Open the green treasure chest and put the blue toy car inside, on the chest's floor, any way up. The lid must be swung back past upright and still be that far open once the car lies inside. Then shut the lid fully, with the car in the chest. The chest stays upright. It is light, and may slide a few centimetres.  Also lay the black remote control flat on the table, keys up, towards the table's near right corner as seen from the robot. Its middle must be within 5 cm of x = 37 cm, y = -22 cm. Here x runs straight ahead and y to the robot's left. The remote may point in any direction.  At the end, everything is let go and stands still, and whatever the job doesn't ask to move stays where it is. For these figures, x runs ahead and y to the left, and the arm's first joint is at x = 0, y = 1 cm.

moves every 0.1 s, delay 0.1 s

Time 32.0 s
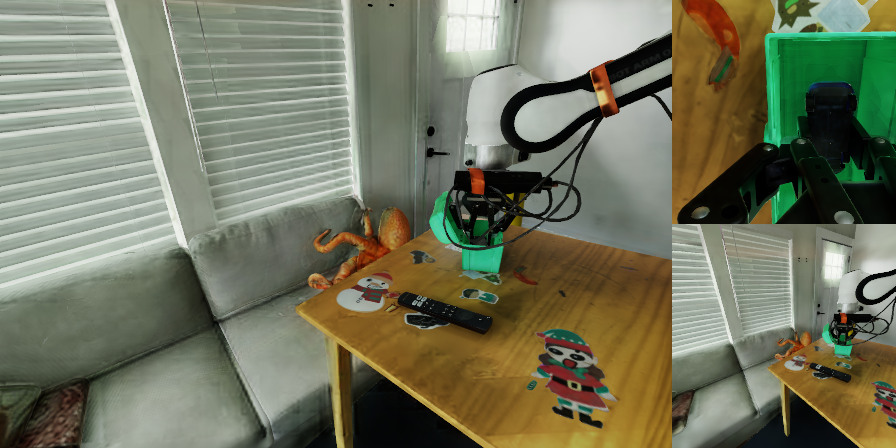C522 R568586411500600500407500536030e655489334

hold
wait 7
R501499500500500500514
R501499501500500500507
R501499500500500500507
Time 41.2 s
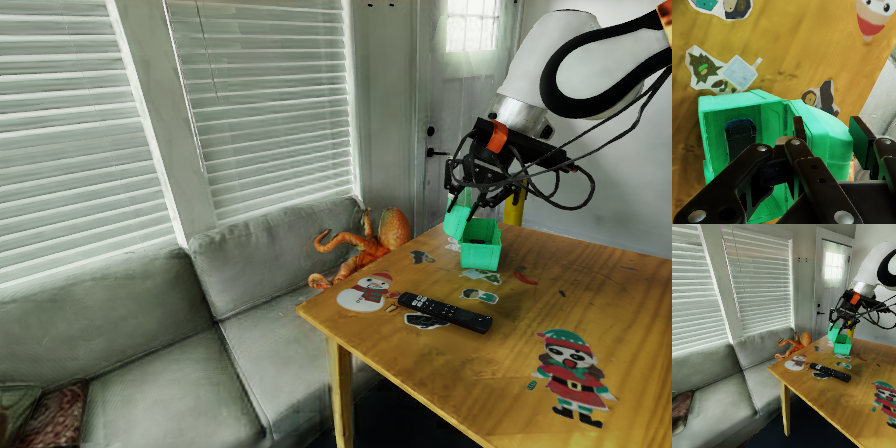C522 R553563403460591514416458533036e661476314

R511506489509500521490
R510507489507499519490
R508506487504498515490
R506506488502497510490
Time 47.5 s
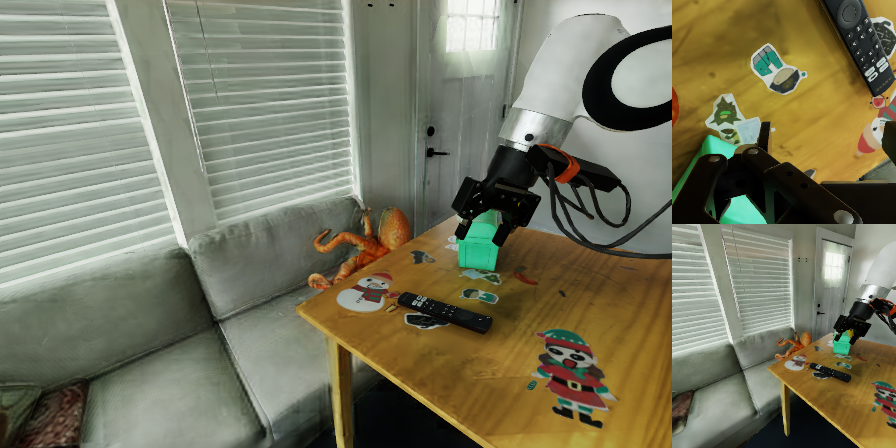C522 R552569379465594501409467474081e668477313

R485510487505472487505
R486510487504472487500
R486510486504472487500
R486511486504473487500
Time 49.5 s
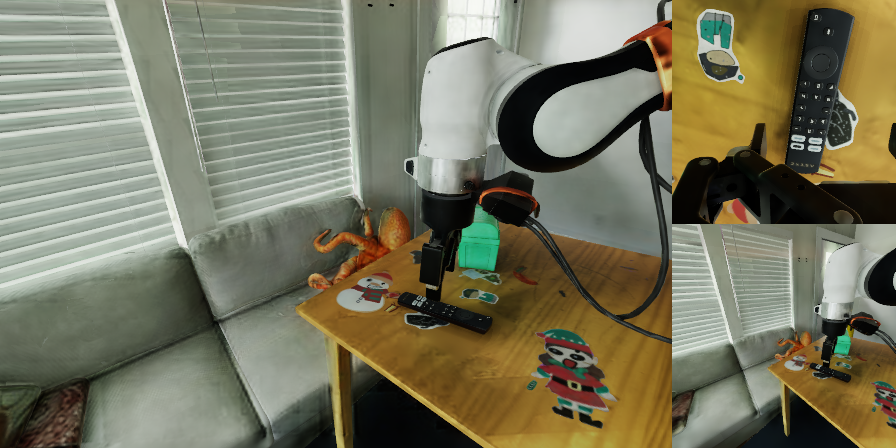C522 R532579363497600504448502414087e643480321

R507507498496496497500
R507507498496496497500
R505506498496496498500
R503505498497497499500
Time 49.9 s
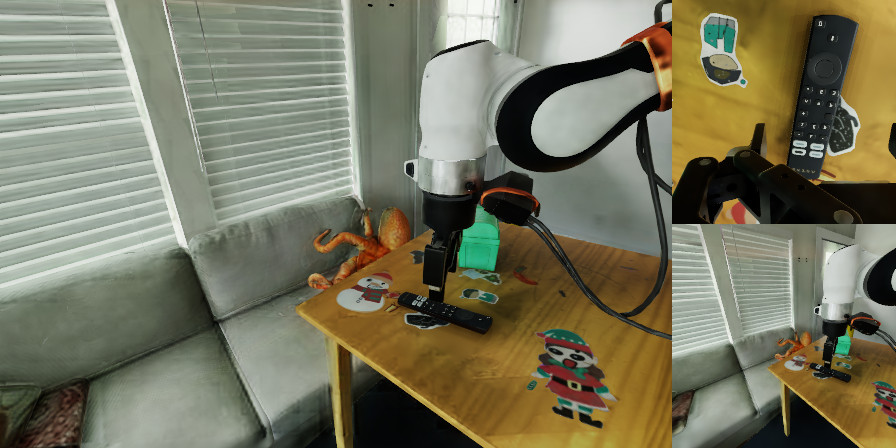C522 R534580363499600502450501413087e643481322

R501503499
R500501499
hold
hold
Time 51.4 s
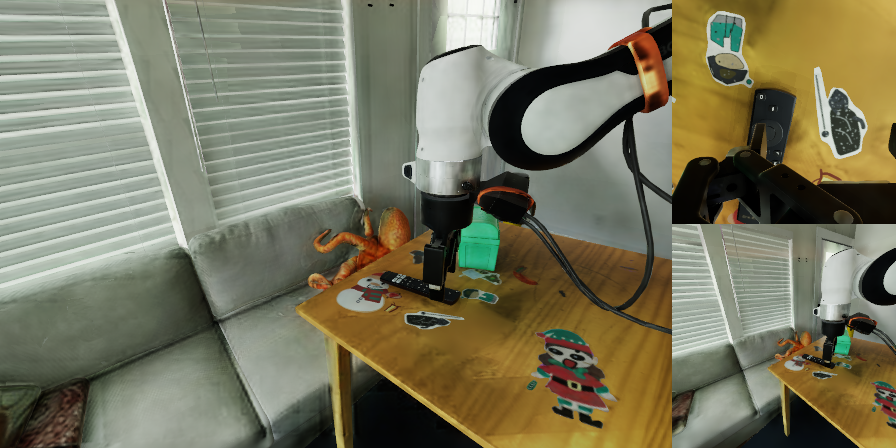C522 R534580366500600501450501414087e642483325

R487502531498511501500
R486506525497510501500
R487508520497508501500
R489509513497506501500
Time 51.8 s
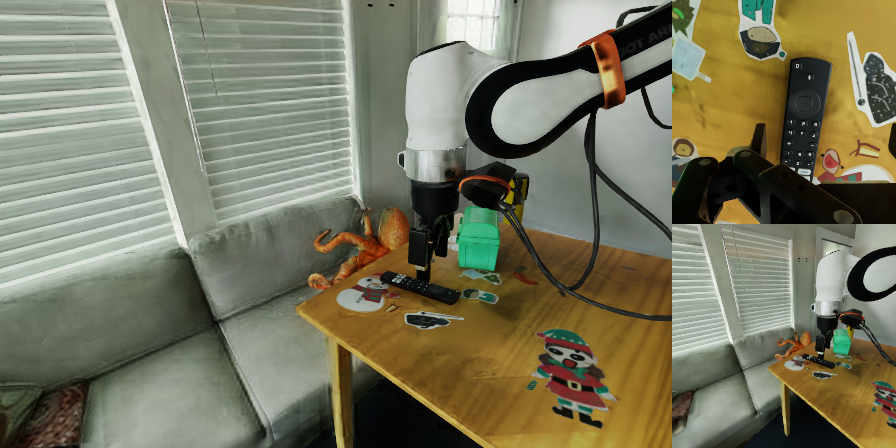C522 R532578376501600502442502418087e639485327

R490509510497505501500
R491509508497505500500
R492509508497505500500
R492509508497505500500
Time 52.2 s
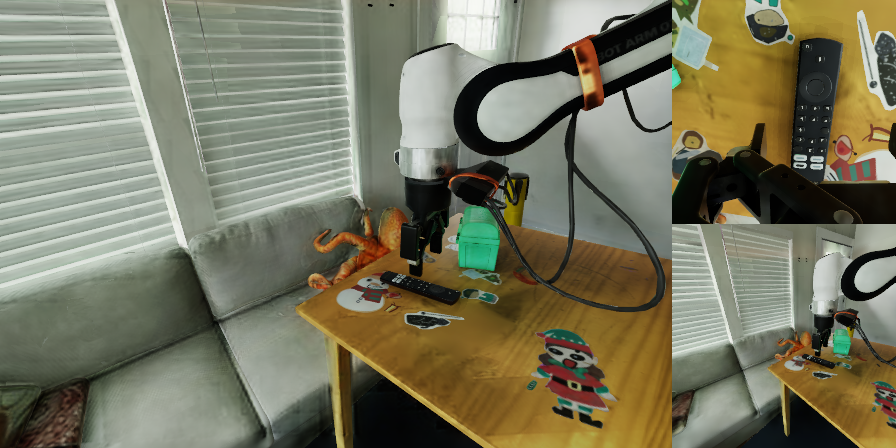C522 R531578380500600502439502421087e638488330

R492510508497505500500
R492510508498505500500
R493511505498504501500e492509508
R494511502498503501500
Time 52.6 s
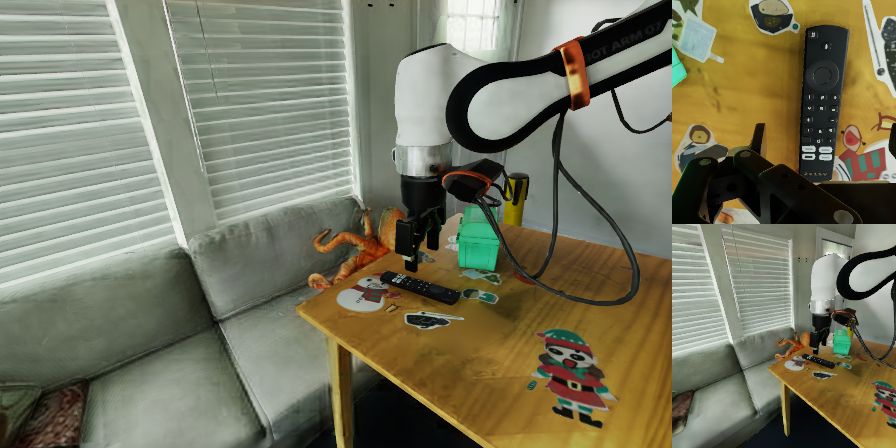C522 R530578383501600502437502423087e636489331

R495511500497502501500
R495510499497502501500
R494509498497502501500
R495509497497502501500
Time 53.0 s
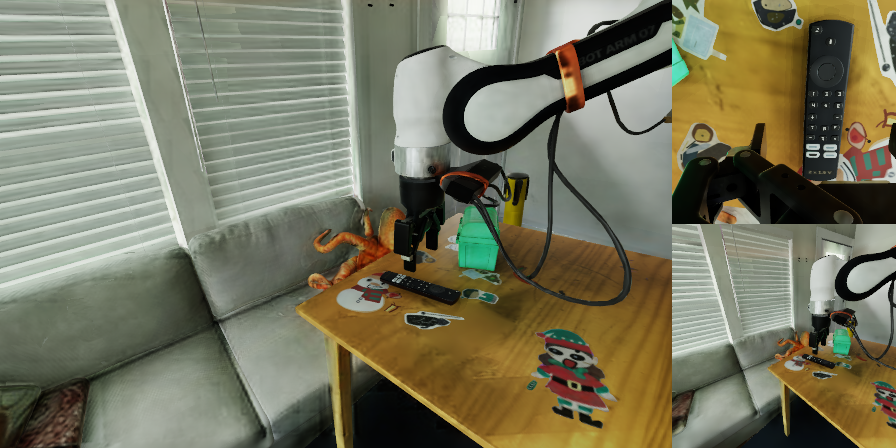C522 R529579384501600502436502423087e636490331

R495507497
R497504498
R498501499
hold
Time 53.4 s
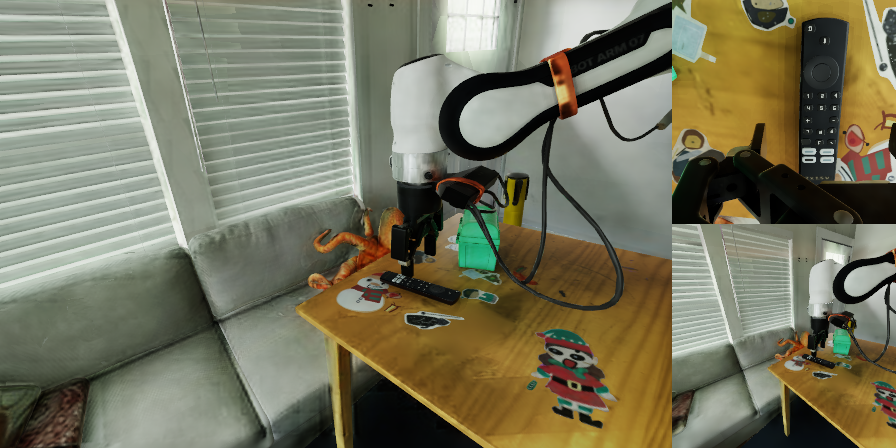C522 R528581383501600500435500424087e635491333

R499498500
R500498499
hold
hold
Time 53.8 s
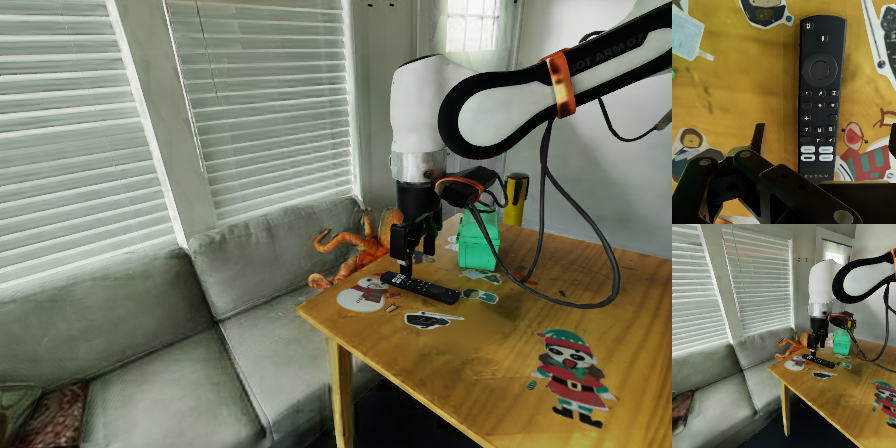C522 R528581383500600499435499424087e635491333

hold
hold
R501507500501499500481
R502514501501499500481
R502514501501499500484
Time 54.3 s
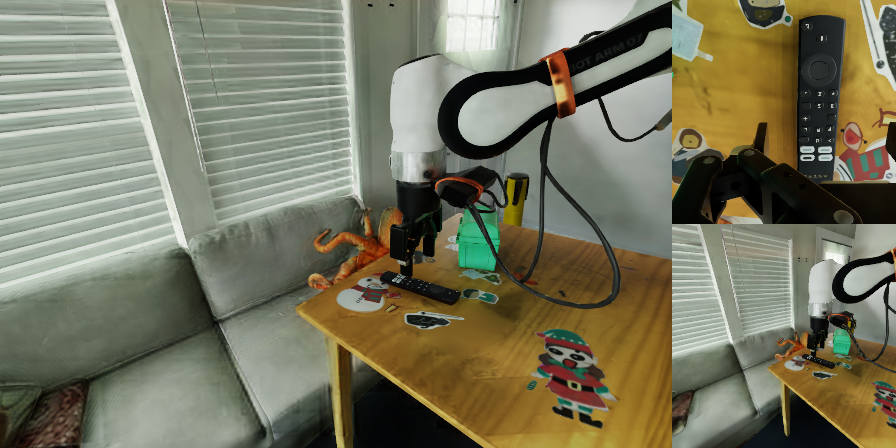C522 R528581383500600499435499424079e635491333

R502518501501499500495
R501519501
R500519501
R500518502
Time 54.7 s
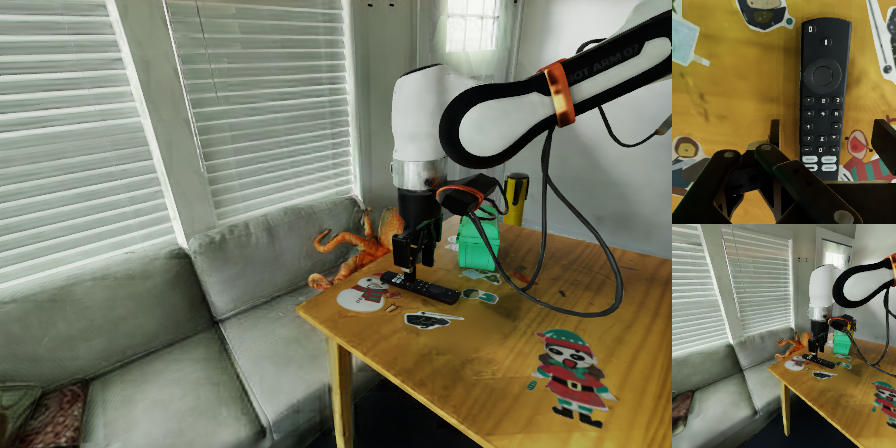C522 R528584383500600499434499424068e635492334

R500516502
R500515503
R500515503
R500515503
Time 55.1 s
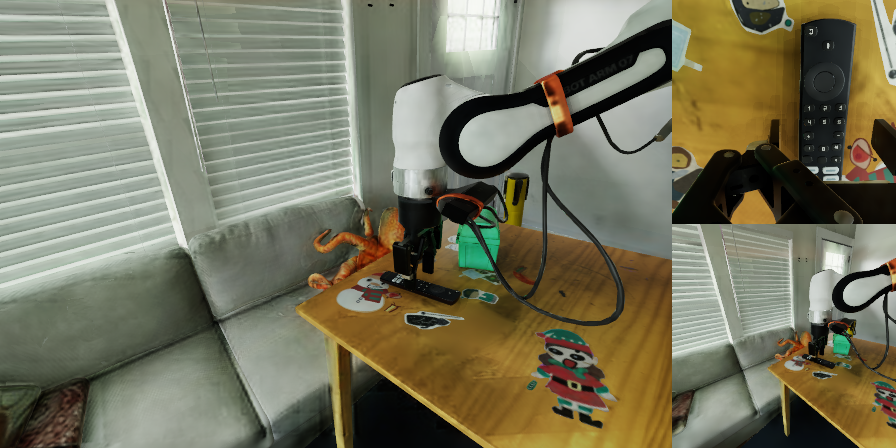C522 R529588382500600498434498424068e634493334

R499514503
R499511503
R499508503
R500506503
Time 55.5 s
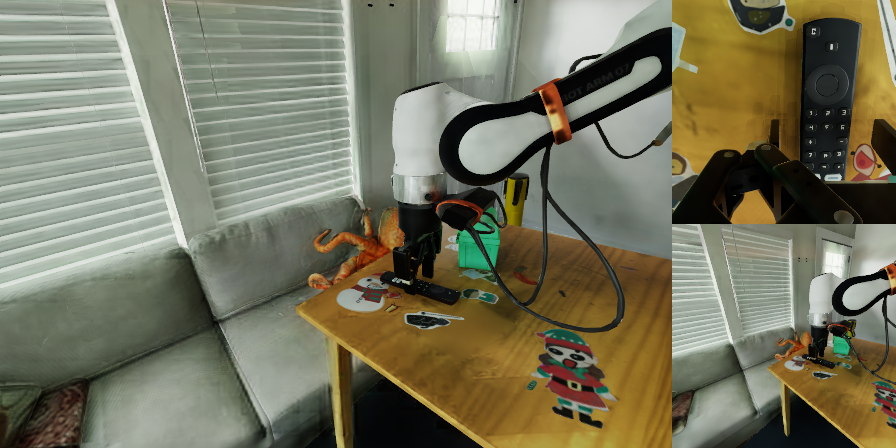C522 R528590382500600498435498424068e634493335

R500506503
R500505502
R500504501
hold
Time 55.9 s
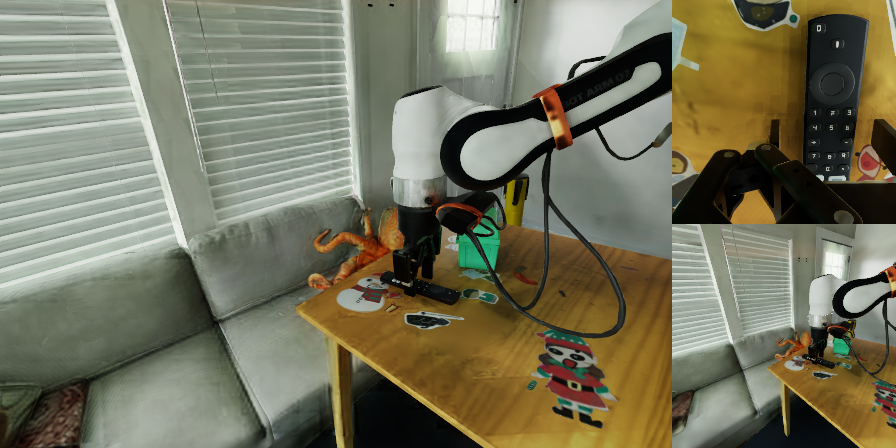C522 R528591383500600500435500424068e634494335

hold
hold
hold
hold
R500499500500500500460
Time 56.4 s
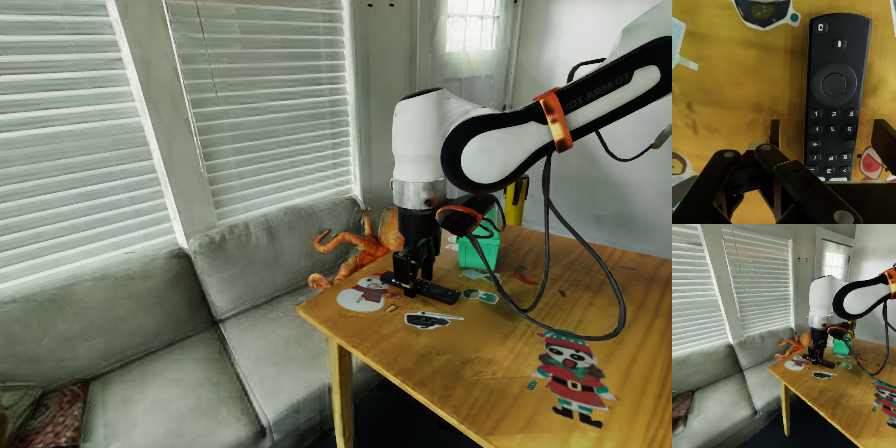C522 R528592383500600500435500424068e634494336

R500499500500500500460
R500499500500500500460
R500499500500500500460
R500499500500500500460
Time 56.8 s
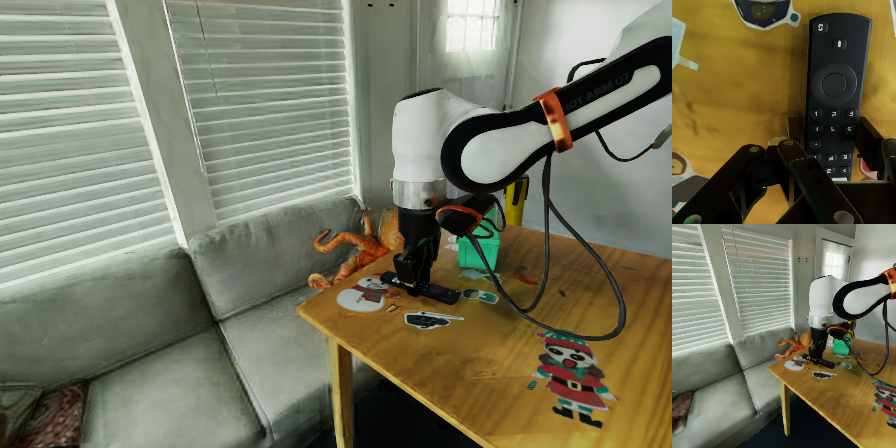C522 R528592383500600500435500424040e634494336

R500499500499500500464
R500499500499500500464
R500499500499500500464
hold
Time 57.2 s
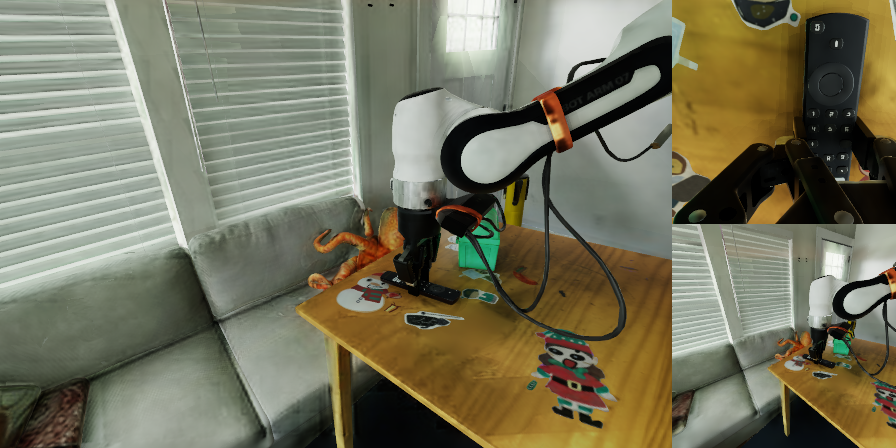C522 R528592383500600500435500424036e634494336

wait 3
R500488500
R501477499
R513462499
R526451498
R544445498
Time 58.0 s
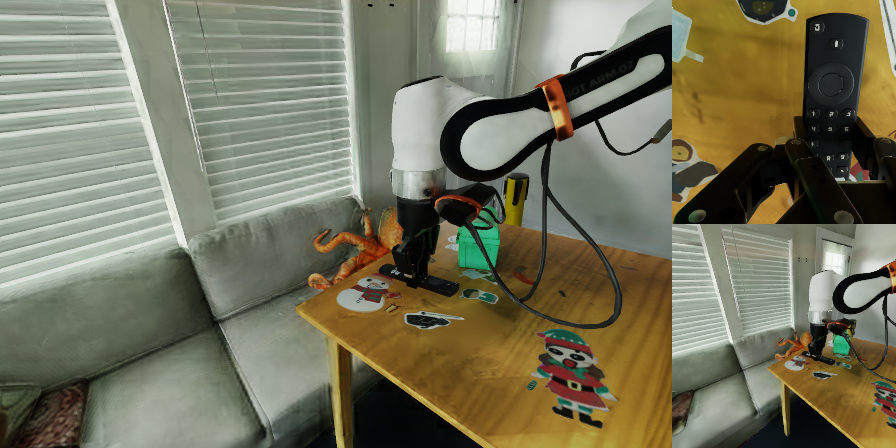C522 R528586384499600500435499424036e636493335

R558443498
R568447496502498497490e526449434
R573453493502498496490e518448421
R571464492503499495490
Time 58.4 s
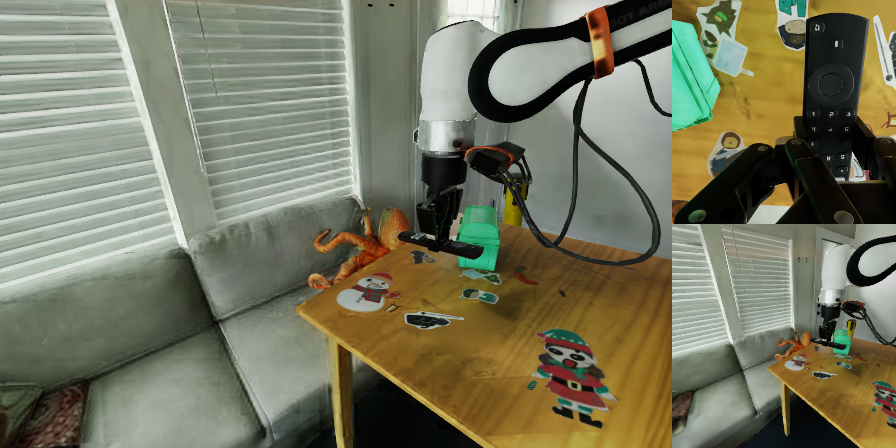C522 R540569386495600497435494424036e645484327

R567473492504499494490
R564480493504499494490
R548490494504500494490
R549495498505500493490
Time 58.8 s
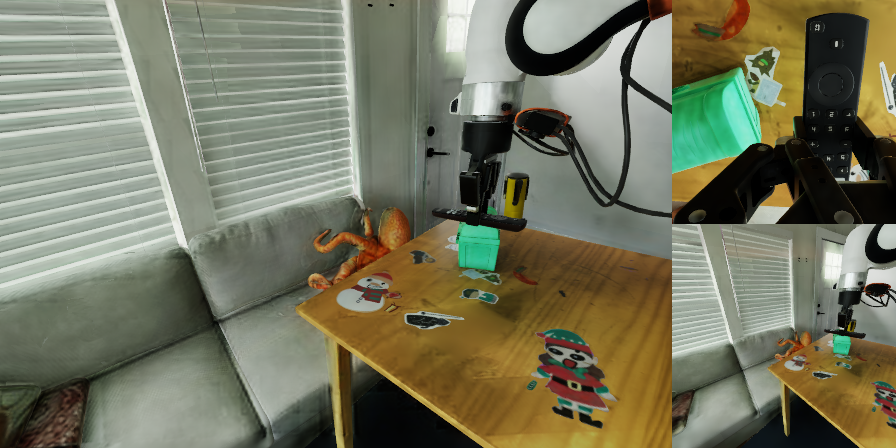C522 R555558384494600495436493424036e647474308

R550497499505500494490
R556495500505500494490
R547494503506501495490
R547492502506501495490
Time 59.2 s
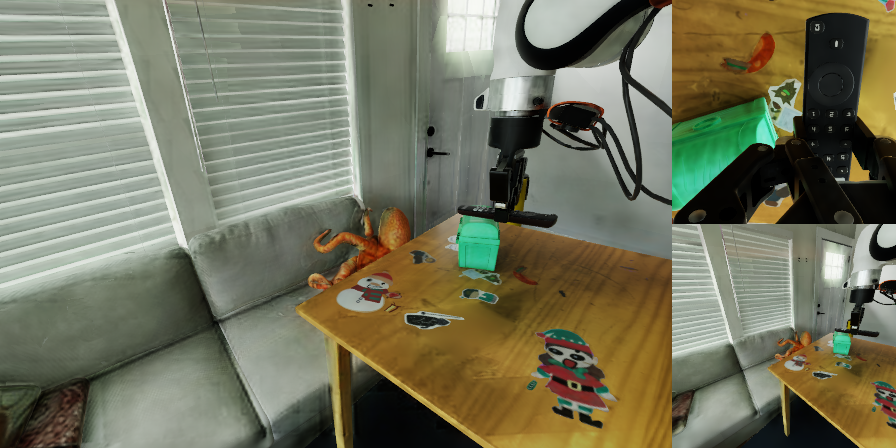C522 R567558384497600495436494423036e639471291

R546493499505500497490
R551494498504500498490
R541494498503500499490
R542497498
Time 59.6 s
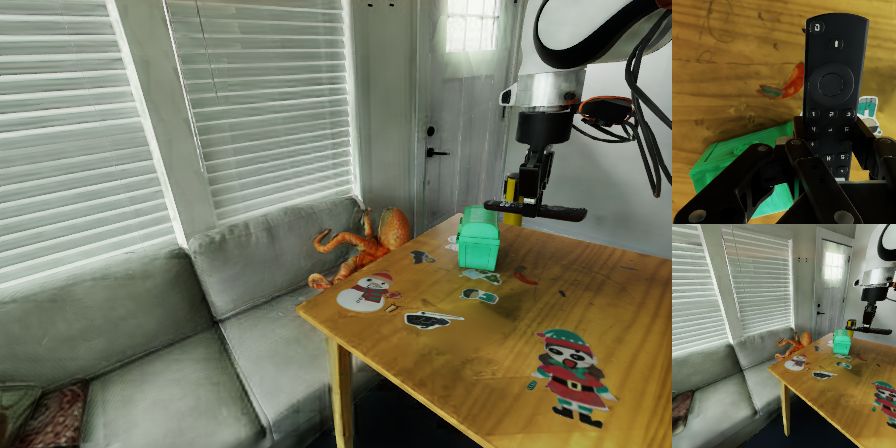C522 R580557385499600498435498424036e634471281

R542499496
R548501495
R537500496
R537504496
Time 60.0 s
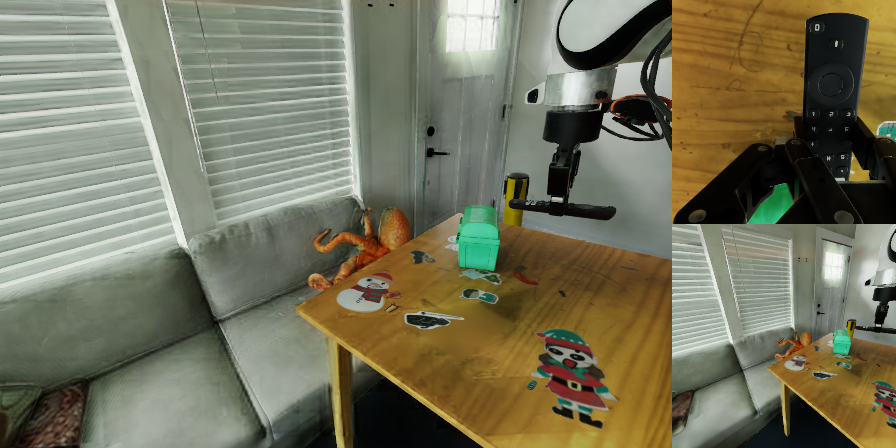C522 R592558386500600498435498424036e633471276

R538508496
R543512496503500500490
R533508498504500501490
R533512500504500501490
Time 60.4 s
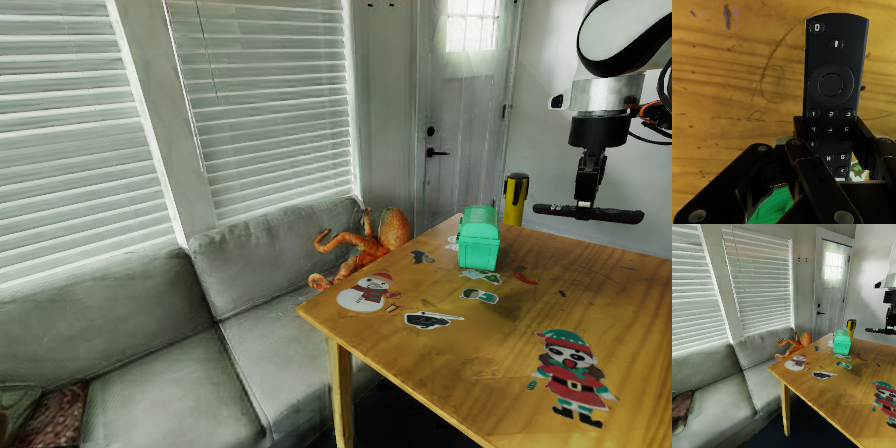C522 R603561385501600496435498424036e632472274

R533516500505499501490
R538521500505499501490
R530516500504499501490
R531517500504500501490e501500491
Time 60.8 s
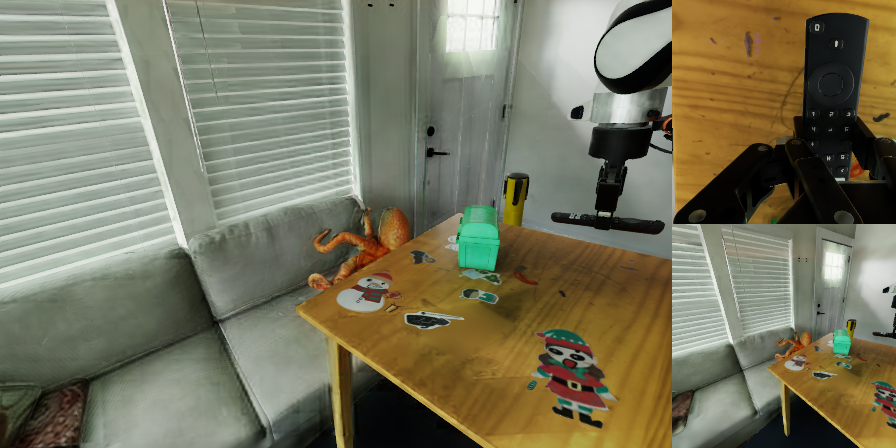C522 R612567385501600496435498424036e633472273

R532519501504500501490
R537523502504500501490
R530518502504499501490
R528522502504499501490
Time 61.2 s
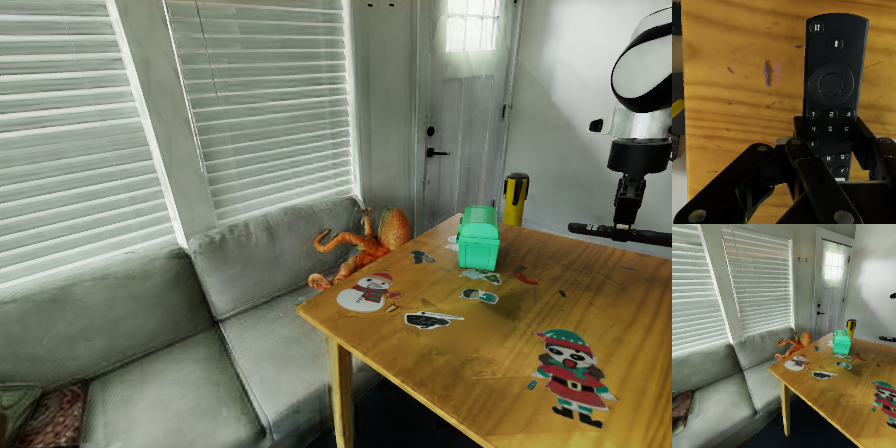C522 R621574385500600497435498424036e634471273

R525523503504499500490
R525524503503499500490
R520519504
R515517504
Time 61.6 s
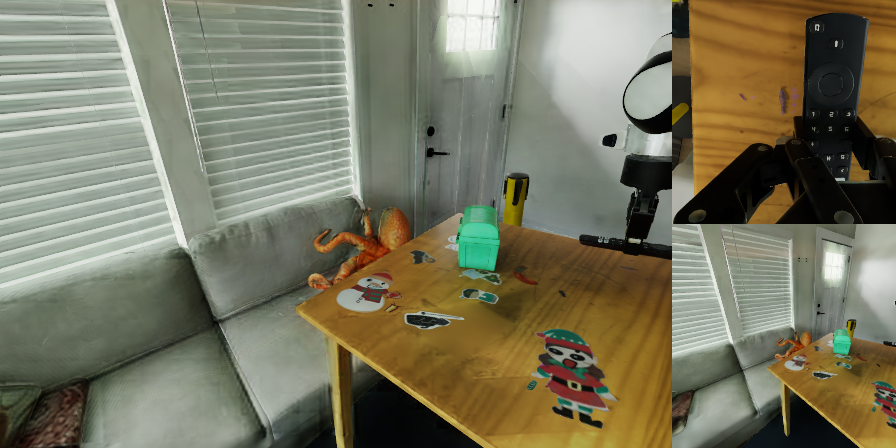C522 R627581384500600497435498424036e635471275

R511516505503499500490
R509515505503499499490
R508514505503498499490
R507513505503498499490
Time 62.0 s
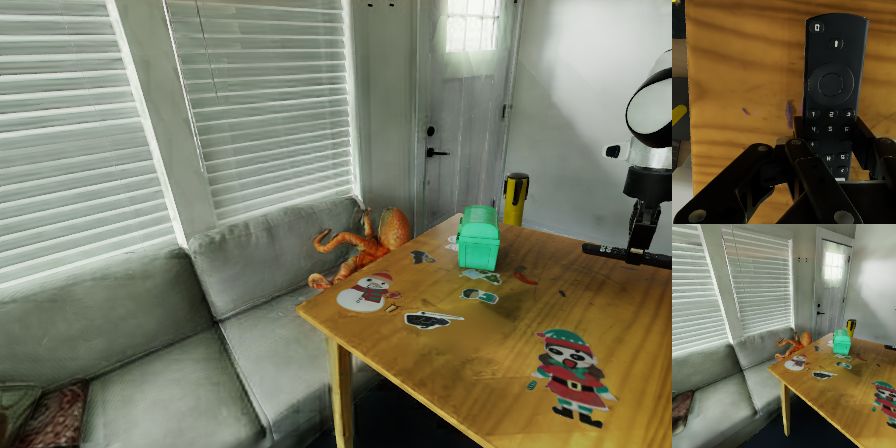C522 R629586384499600498434497425036e636471277

R507509505503499499490
R507508505503499499490
R507507505502499498490
R507508504502499498490
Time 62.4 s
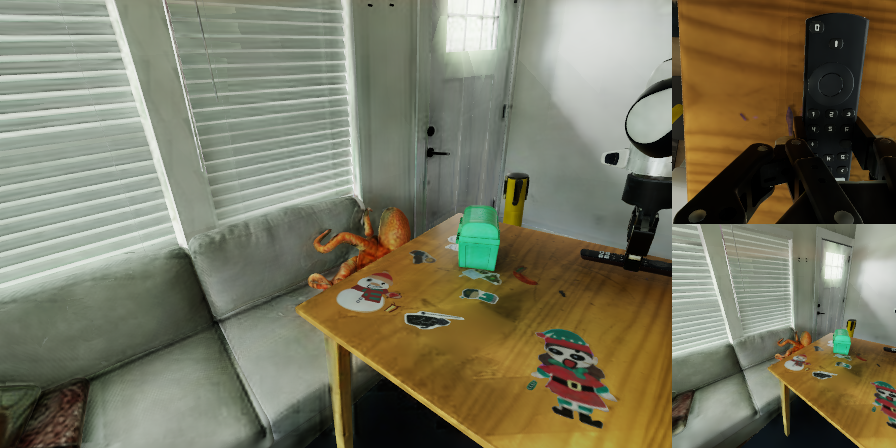C522 R628589384498600498435497424036e637470279

R507508504503499498490
R507506505503500499490
R507504505503500498490
R507502505503500498490
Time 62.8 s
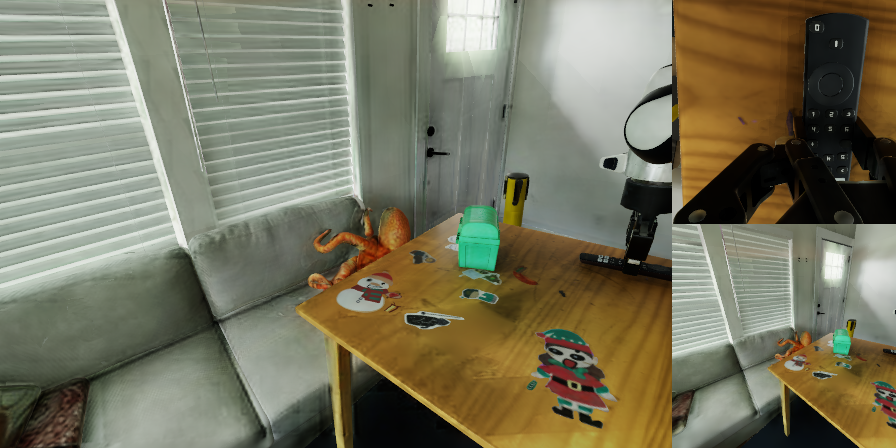C522 R628591384499600498435497424036e638470280

R507500505503500498490
R507500504503500498490
R507500504503500498490
R506500503
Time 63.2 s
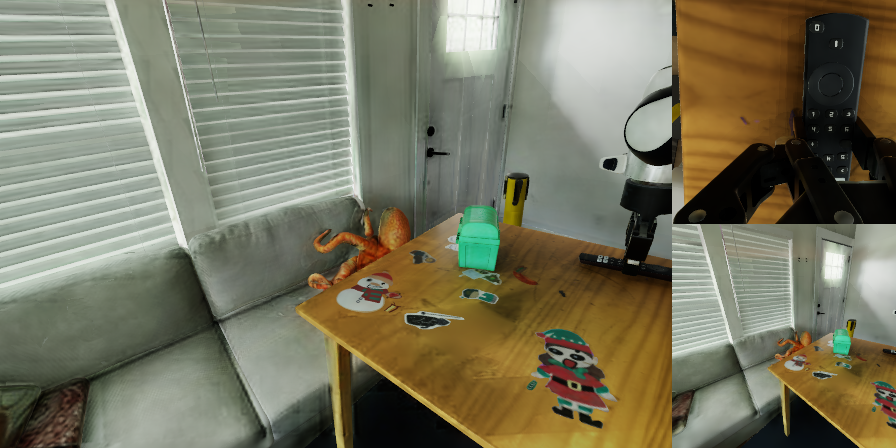C522 R629591385499600498435498424036e638470281

R505500501
R503499500
R502498499
R501498499
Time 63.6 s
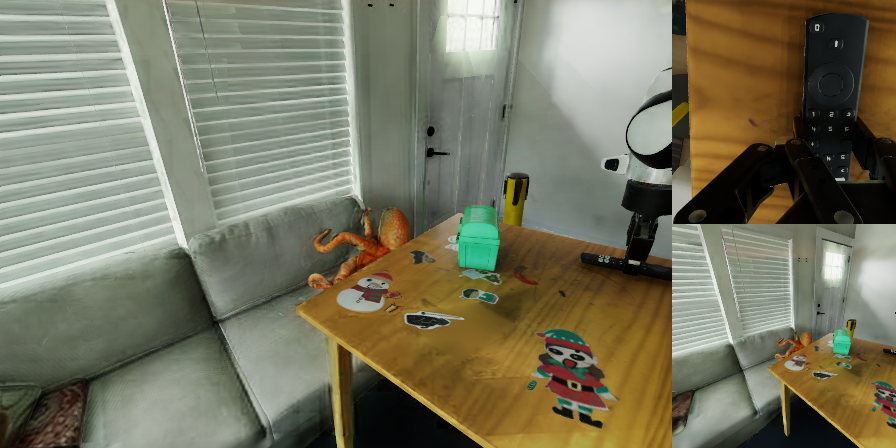C522 R630591386500600500435500424036e638470281

R501498499
R501498499
hold
hold
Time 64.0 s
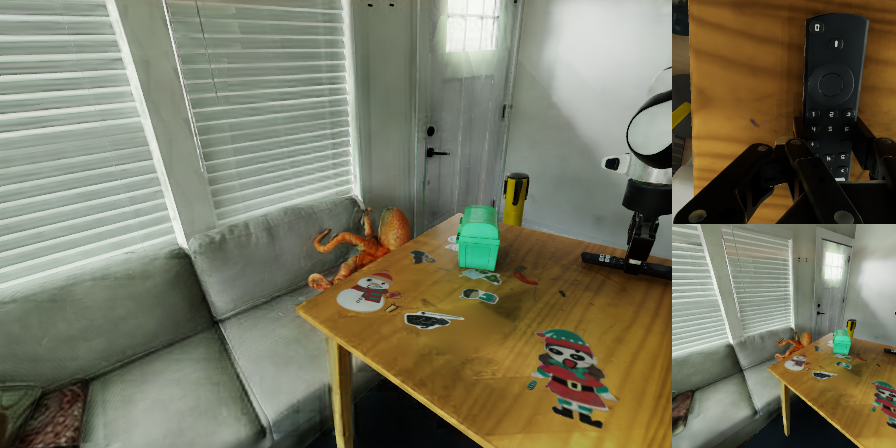C522 R630591386500600500435501424036e637470280

hold
R499500499499500501515
R499500500499500501515
R499500500499500501515
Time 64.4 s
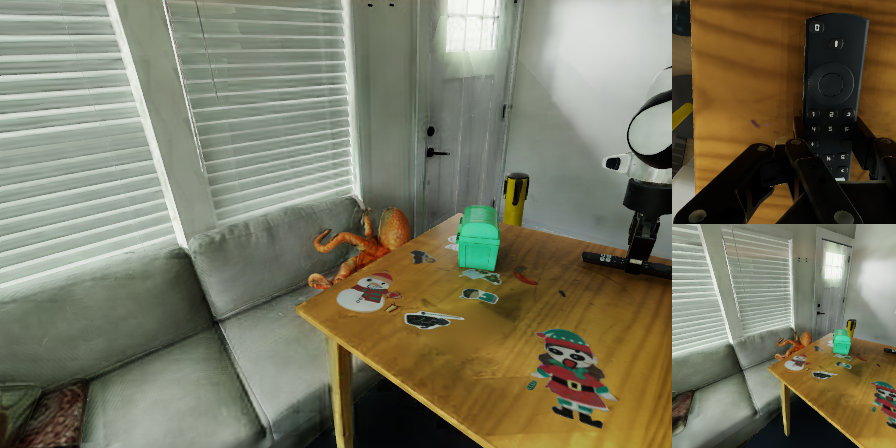C522 R631591386501600501435501424039e637470280

R499500500499500501509
hold
hold
hold
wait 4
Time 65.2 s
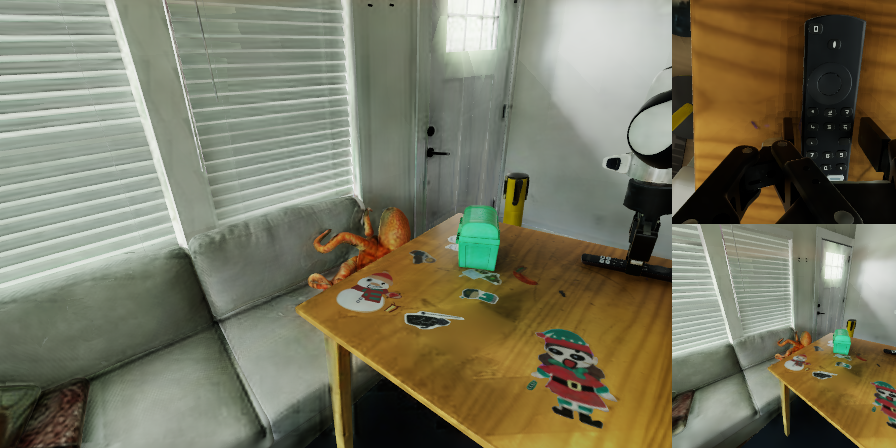C522 R631591386501600500435501424051e637470280

R498491501
R498482501
R499464501
R499448500
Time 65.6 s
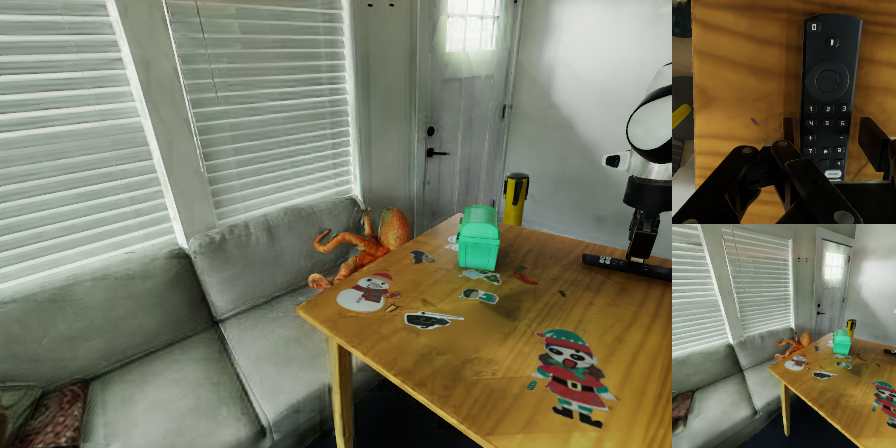C522 R631589386500600499435499424051e637470279

R498435499
R497429498
R496439496502500500536
R496452496502500500536
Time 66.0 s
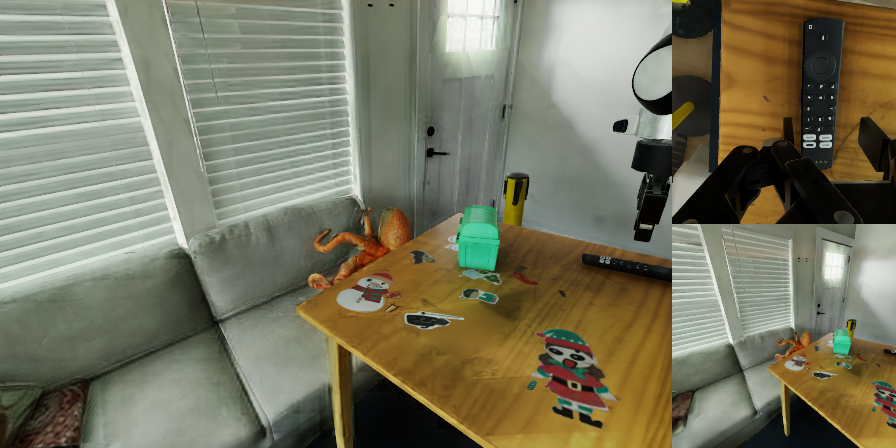C522 R631572387500600498435499424052e634471273

R496472496502500500533
R496487497501500501523e503500491
R496497497501500501514e505499495
R497500497
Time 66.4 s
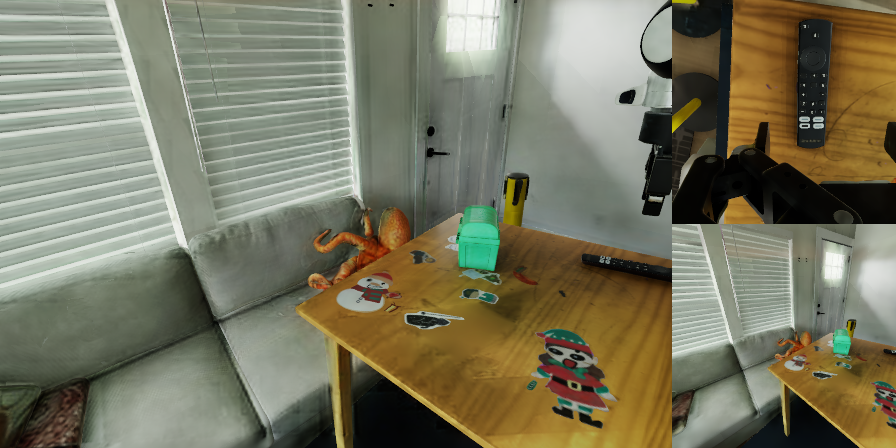C522 R631562386501600500435500424085e633472269

R498501498
R499503498
R499503498
R500503499
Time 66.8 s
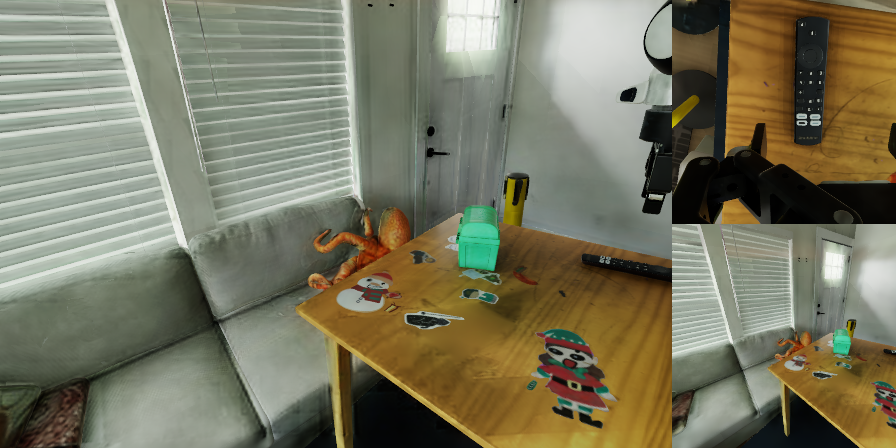C522 R630562386500600500436500423087e634472268

R500502500
hold
R501500502
R501500502
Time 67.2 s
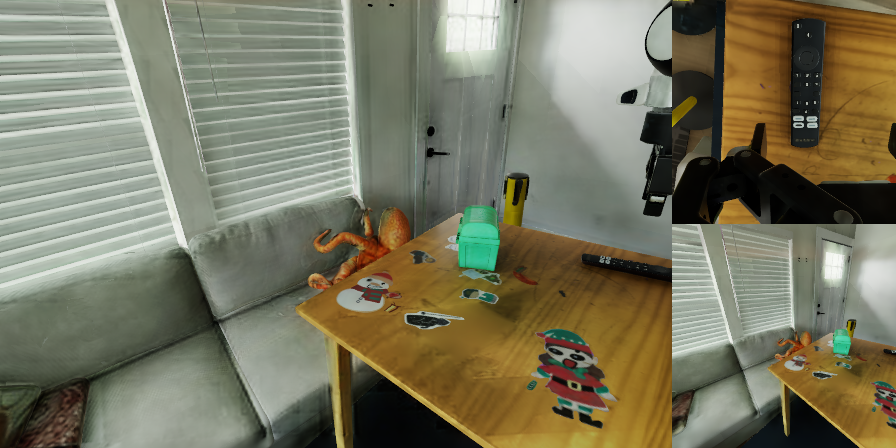C522 R630562385500600499436499424087e634472268

R501500502
R501500502
hold
hold
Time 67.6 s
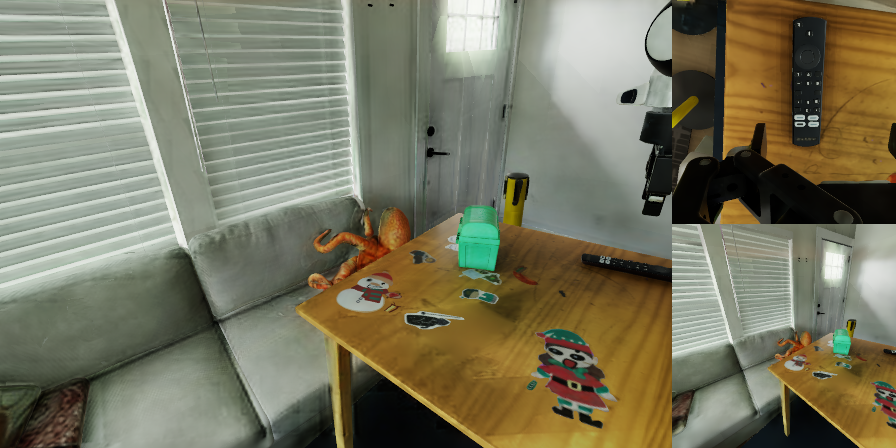C522 R630562385500600500435500424087e634472268

hold
hold
hold
hold
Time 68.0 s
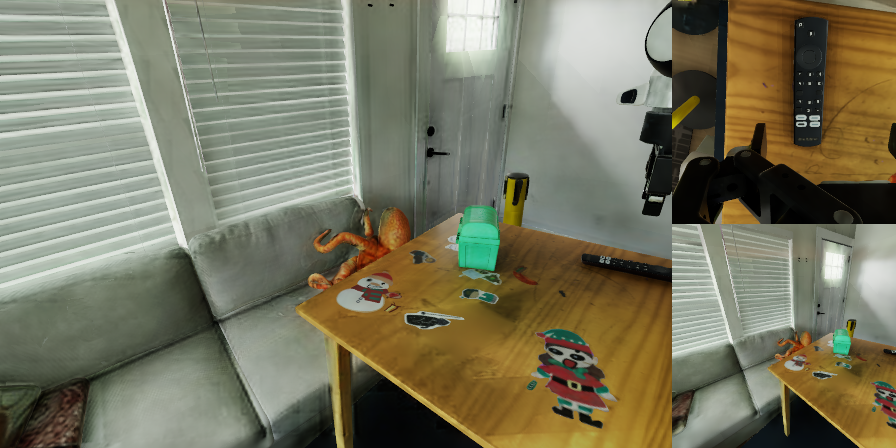C522 R630562386500600500435500424087e634472268

hold
hold
hold
hold
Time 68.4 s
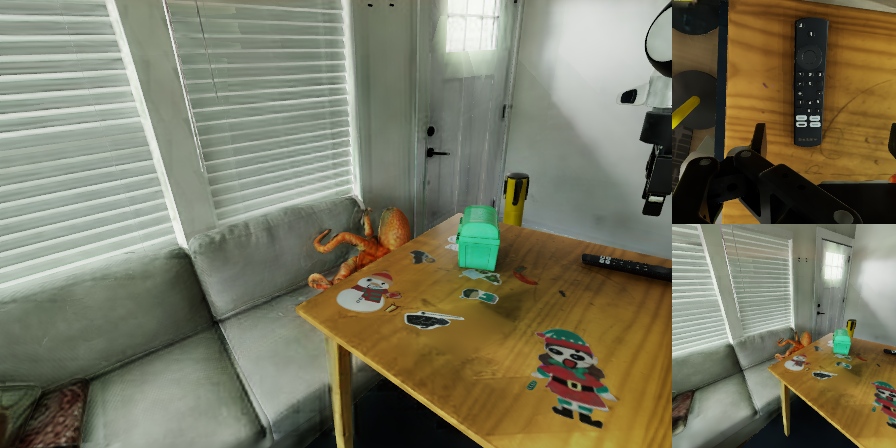C522 R630562386500600500435500424087e634472268

hold
hold
hold
hold
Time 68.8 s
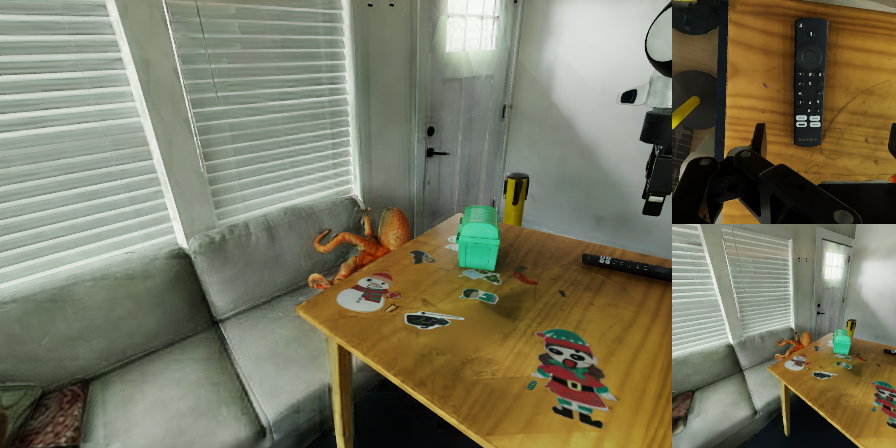C522 R630562386500600500435500424087e634472268

done
